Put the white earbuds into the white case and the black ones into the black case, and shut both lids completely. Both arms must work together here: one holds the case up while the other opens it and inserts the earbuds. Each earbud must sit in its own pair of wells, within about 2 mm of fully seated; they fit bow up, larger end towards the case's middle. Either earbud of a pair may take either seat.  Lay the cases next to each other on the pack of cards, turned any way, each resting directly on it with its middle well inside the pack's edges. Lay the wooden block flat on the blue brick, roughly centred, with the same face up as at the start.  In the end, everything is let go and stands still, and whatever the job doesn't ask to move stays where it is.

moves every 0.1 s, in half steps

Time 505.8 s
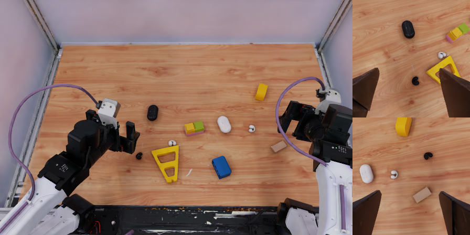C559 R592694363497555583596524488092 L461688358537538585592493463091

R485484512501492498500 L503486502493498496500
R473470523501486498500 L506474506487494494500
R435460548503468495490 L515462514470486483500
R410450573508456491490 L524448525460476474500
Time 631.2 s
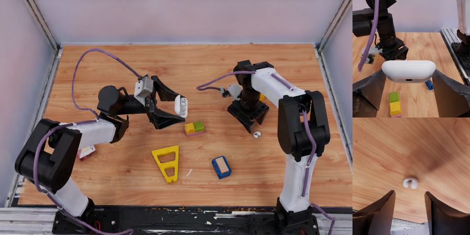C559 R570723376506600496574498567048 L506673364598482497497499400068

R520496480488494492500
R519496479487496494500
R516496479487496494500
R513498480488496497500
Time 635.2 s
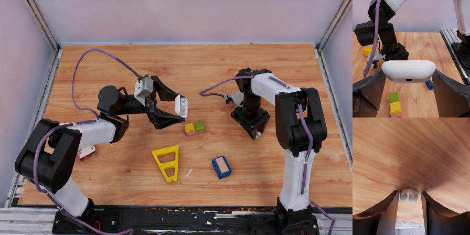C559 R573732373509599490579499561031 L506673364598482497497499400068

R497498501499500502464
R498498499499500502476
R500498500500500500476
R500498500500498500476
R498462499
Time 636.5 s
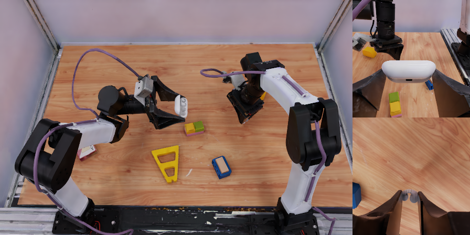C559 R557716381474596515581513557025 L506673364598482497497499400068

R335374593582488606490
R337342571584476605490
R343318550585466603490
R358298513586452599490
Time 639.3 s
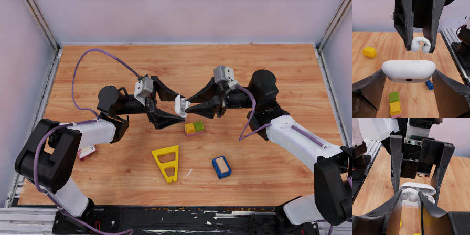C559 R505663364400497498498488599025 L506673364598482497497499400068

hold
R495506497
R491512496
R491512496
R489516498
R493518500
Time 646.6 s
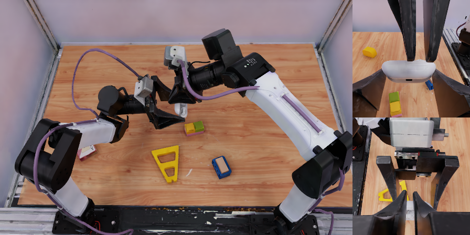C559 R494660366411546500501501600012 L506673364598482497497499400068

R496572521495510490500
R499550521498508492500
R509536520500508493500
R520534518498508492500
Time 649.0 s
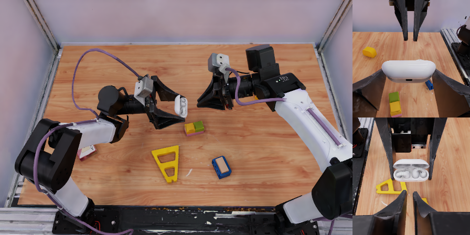C559 R514666367404529503504502600012 L506673364598482497497499400068

R514514500498500511500
R509512501496500507500
R506510502
R508514503494502501500
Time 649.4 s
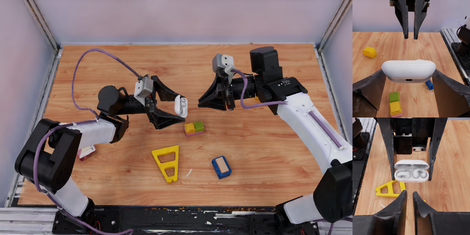C559 R514665367403524503503500600012 L506673364598482497497499400068

R508518503493502500500
R509520501492504497500
R509520501492502497500
R504516501494502498500
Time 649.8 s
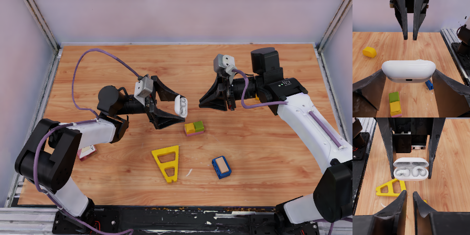C559 R515666367403524503504501600012 L506673364598482497497499400068

R503510499
R501510498
R500504500
hold
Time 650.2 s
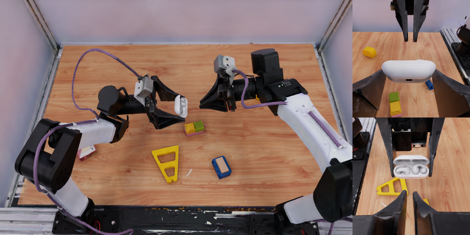C559 R516667367403525503504503600012 L506673364598482497497499400068

hold
R484484502
R470464502
R455458504500500488500
R446454510503502478500
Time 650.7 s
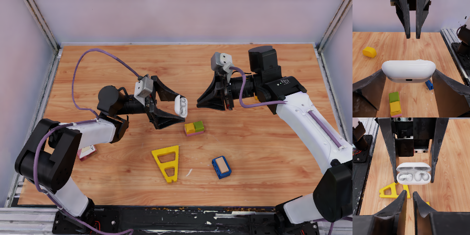C559 R512663366403525502503504600012 L506673364598482497497499400068

R442472515501504462500
R449500517497508450500
R452520514497508453500
R455528511498508458500
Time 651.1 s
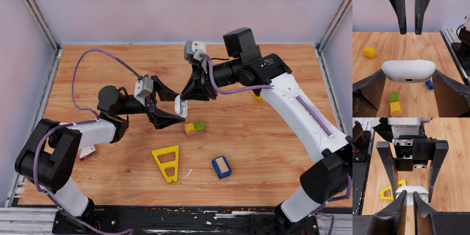C559 R502658367408540500502504600012 L506673364598482497497499400068

R460532510498508470500
R458526513501508479500
R467532517503506488500
R475538517505506492500
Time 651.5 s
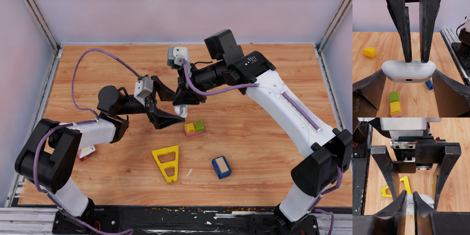C559 R497662366412548499502506600012 L506673364598482497497499400068

R481542519508506495500
R481550519507506497500
R483536515507506497500
R490520512507506497500
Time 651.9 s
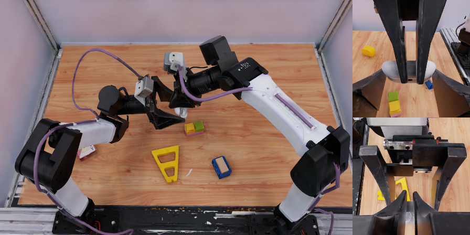C559 R494667367412547500502505600012 L506673364598482497497498400068

R508514510504506493500 L500496500
R518514509504506493500
R526514507504506493500
R532514502504504493500 L499496502
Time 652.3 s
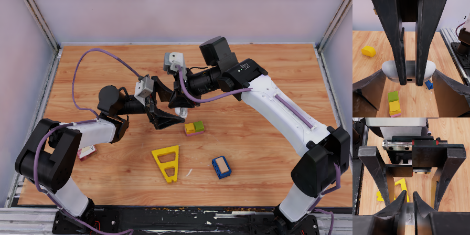C559 R494667367412547500503504600012 L506673364598482497496498400068

R541512503503504492500
R544512505503504492500 L497496501
R543514504501504491500 L497496501
R540516500501502491500
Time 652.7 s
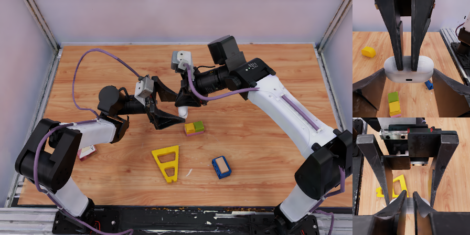C559 R499667368412547502505504600012 L506673364598482497496499400068

R534516496503500492500
R528512494504500493500
R532500495503500495500
R538490496502502494500
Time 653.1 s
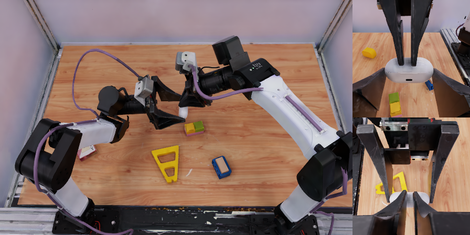C559 R502667368412547502503503600012 L506673364598482496496500400068

R543488497499502497500
R548488496500502500500
R553494496502502511500
R544496491506498520500
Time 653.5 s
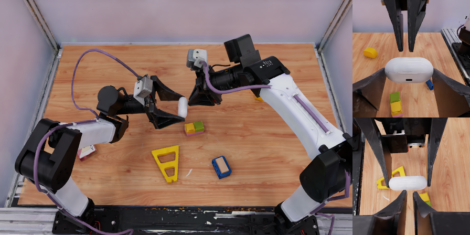C559 R509668368411546503507507599012 L505673364598481497497500400068

R535496487509496527500 L502502497
R513482494514494523500 L502502497
R504476501515492524500 L502502497
R503476502515494521500 L501504498
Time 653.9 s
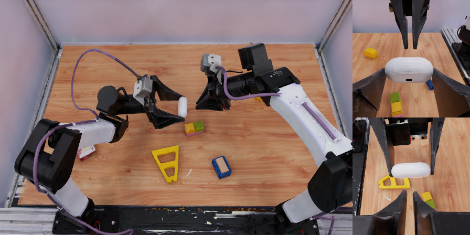C559 R513669367408538503506507600012 L505672364598481497497500400068

R509484501510496521500 L503506499
R512484500510496521500 L503506499
R510482499510496521500 L503506499
R510482499511496519500 L503506499
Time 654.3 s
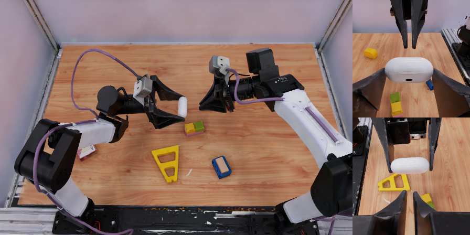C559 R516671367405531504506507600012 L505672364598481497497500400068

R506480499510496514500 L500506500
R500478500510496511500 L500506500
R496478499509496508500 L499504502
R497482498508498505500
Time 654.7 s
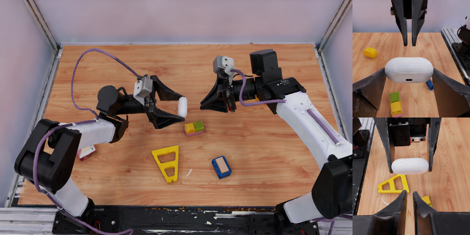C559 R516670368404527503505506600012 L505672364598482497497500400068

R498486499507498504500
R499486497506498502500
R498488499506498502500
R500492500
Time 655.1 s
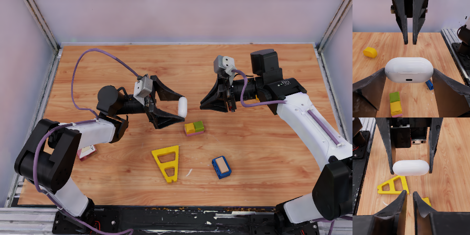C559 R516669367403526503504505600012 L505673364598482497497499400068

R500492500
R499494502
R499494502
R499496502
R499496502
R499496502
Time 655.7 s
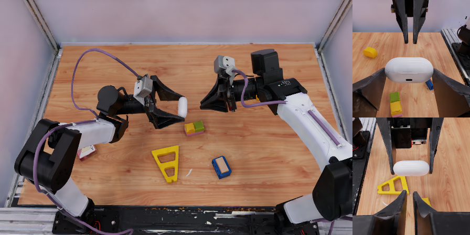C559 R516668367403525503504504600012 L505673364598482497497499400068

R499496502
R499496502
R499496502
hold
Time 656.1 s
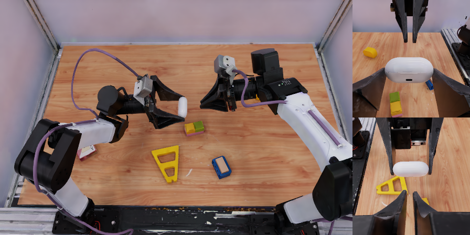C559 R516668367403525503504503600012 L505673364598482497497499400068

hold
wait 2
L485504516492492502490
L468504531483484504490
L447506566465466506490
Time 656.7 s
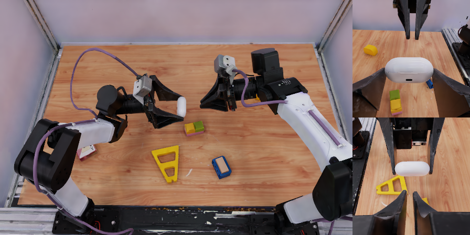C559 R516668367403525503504503600012 L504674366599483501500495400068

L431502596451450506490
L417504613438434507490
L407508621430424509490
L394520615425418513490
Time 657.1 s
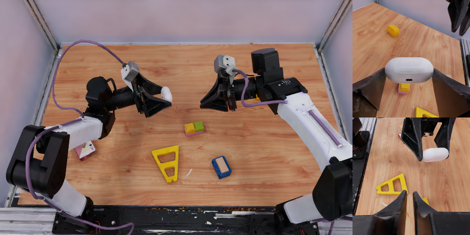C559 R516668367403525503504503600012 L491678381594494535531467411068

L384530606423414516490
L368548579422412521490
L360564554421412525490
L348574520423416531490
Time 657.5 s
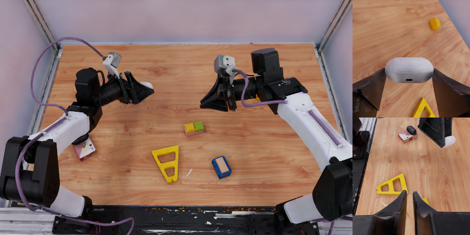C559 R516668367403525503504503600012 L473687394569524568567445451068

L345574497425418535490
L345570463428424537490
L347564441430430538490
L354556417433436540490
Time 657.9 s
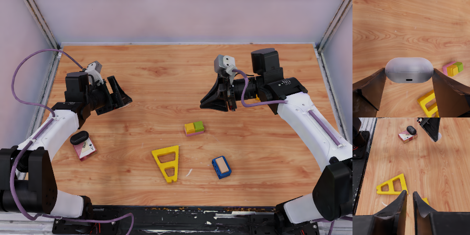C559 R516668367403525503504503600012 L451701389534561571587451501068

L360546404435442541490
L369536386437448542490
L376528376439452542490
L391516379445460541490
